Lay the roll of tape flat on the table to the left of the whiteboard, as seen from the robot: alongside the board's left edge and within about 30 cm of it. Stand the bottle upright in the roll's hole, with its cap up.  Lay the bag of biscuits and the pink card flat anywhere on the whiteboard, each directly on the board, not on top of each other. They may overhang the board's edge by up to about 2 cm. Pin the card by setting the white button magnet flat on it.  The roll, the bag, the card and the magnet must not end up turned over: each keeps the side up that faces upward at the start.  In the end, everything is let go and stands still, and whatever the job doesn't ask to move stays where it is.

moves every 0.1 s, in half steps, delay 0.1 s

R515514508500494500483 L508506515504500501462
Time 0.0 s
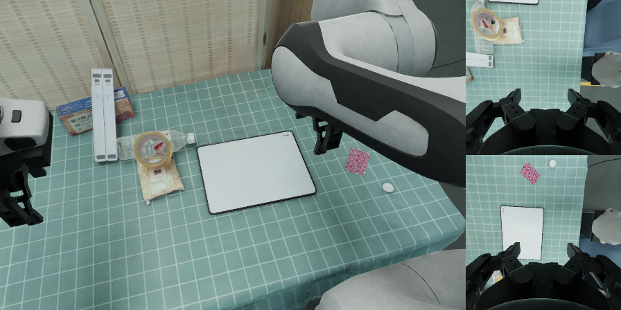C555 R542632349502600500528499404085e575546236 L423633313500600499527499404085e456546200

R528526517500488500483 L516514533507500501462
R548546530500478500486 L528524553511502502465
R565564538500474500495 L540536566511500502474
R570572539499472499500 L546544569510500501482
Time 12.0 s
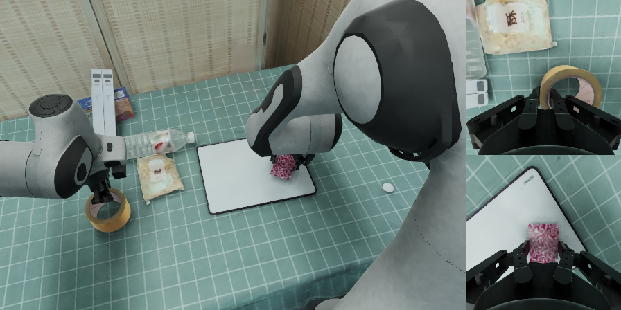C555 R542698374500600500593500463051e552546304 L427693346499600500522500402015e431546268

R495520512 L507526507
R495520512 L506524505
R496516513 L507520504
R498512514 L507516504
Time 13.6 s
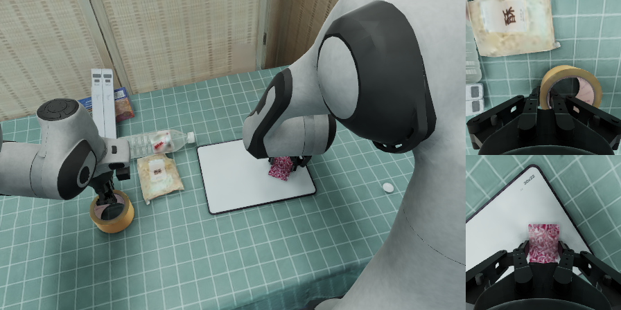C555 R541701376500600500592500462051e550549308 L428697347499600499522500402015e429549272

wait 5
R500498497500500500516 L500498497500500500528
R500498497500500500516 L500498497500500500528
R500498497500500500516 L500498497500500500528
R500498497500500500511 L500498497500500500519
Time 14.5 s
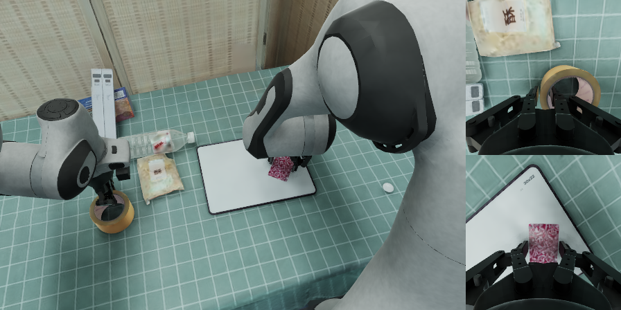C555 R541701376500600500592500462061e550549308 L428697347499600499522500402027e429549272

L500498497500500500511
hold
hold
hold
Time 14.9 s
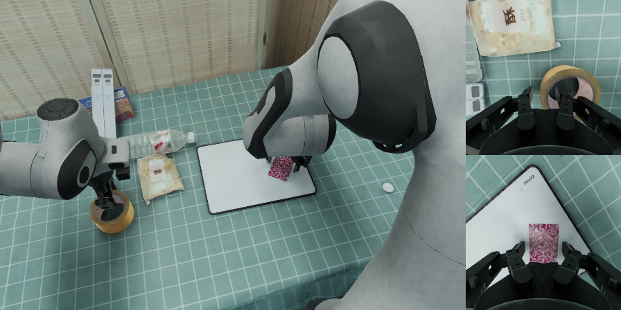C555 R541701376500600500592500461067e550548307 L428697347499600499522500402043e429549271

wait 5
R500478497 L501482499
R500458500 L501466499
R518428495499498499482 L501434501
R539404490499498499482 L501408501
R567418483500500500485 L512414519499502504540
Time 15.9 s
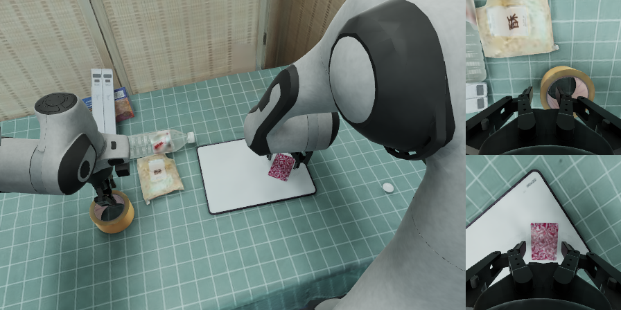C555 R541696376500600500592500462060e553546303 L429692348500600499523499403043e431547268

R587442476500500500494 L526428534499502510540
R599468469 L538448551498502514540
R603488467 L551470566498500514531
R606496470 L556484575496498516522
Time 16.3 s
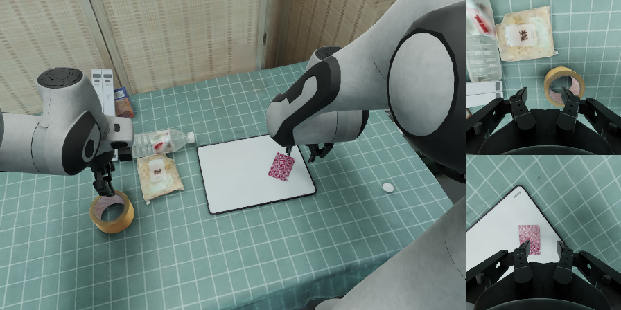C555 R552687374500600501591500460049e561542294 L432681351494600498521500402067e437543263

R604498473 L557494582496498516514
R574496484500494500500 L541506568498498509506
R573496485500494500500 L539512570496496507500
R579494485501494499500 L536514573496496510500
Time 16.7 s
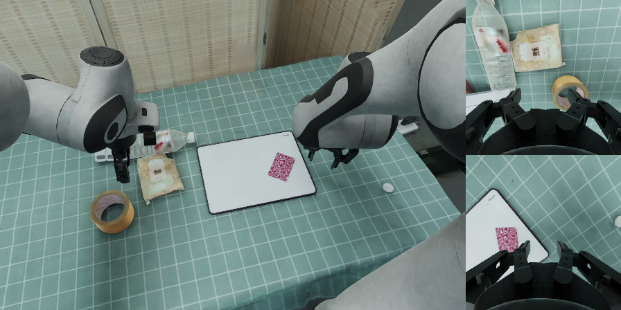C555 R566687370500600500591500459049e565541291 L440677359486599498520501402084e439545266

R593496482501494499500 L542512582496496513500
R574496487501494499500 L536512571496498510500
R579496485501494499500 L539512573496498510500
R581496485501494499500 L539512576496498513500
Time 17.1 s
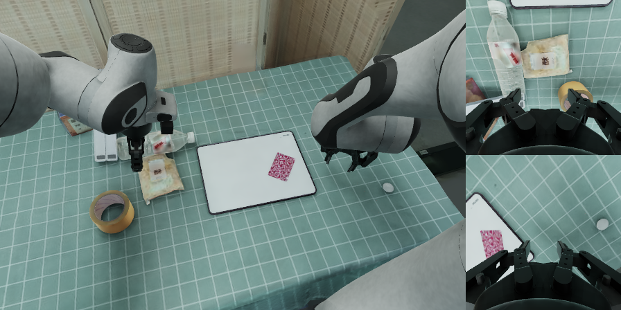C555 R577686367500600500591500459049e569540289 L446676366480598496521500402084e439548273

R593496482501494499500 L543512586495496514500
R574496487501494499500 L536514571496496510500
R579496485500494497500 L539516576498498511500
R581496485500494497500 L537518578498498514500
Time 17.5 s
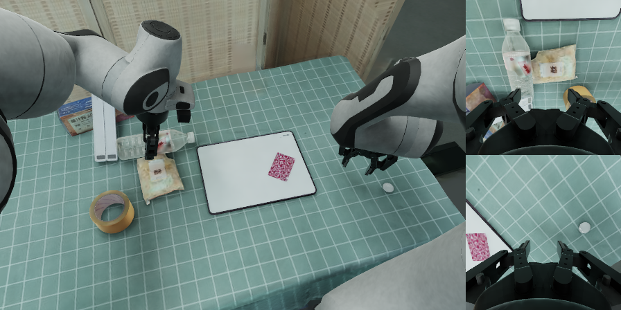C555 R586686365499600500591501459049e571540288 L452675373474596495521500402084e440551279

R594498483500494497500 L542518584497498519500
R576498488499494499500 L536520571496496513500
R575500490500494497500 L534526569496496513500
R569502493500494497500 L527530565498496511500
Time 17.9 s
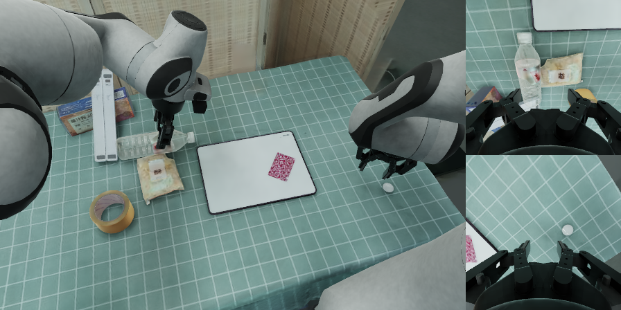C555 R598686362500600500591501459049e573540287 L458674381467594493521500402084e443557287

R569502495500494497500 L523530564498498511500
R566504498 L522530558498498511500
R561506502 L521528551499498510500
R547506505 L515526543500498508500
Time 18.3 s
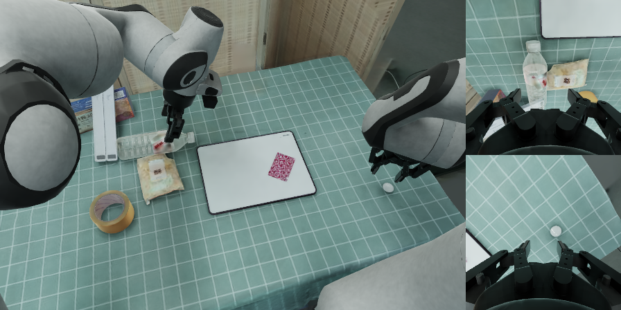C555 R604686360500600501592501460049e574540286 L461675386463593492521500402084e445562292

R540514507 L509530535499498507500
R537518507 L504532531500498506500
R537522507 L501536528500496506500
R539524508 L503536527
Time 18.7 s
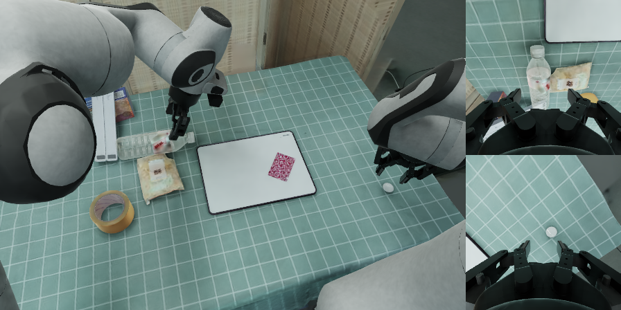C555 R607686359499600501592502460049e575540287 L464676390461592491521500402084e447565295

R540526510 L504536525
R540526510 L504536525
R537520510 L502530524
R532516510500496494500 L502526521
